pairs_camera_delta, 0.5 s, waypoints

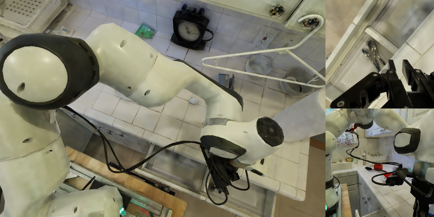R 220 223 683, -5 51 86, -28 -83 48, 18. Camera 811, 0 -38 -93

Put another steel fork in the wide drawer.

position x=-129 y=-179 z=+47 rotation rx=+0.5 ry=+19.0 rz=+11.8 grip=+1
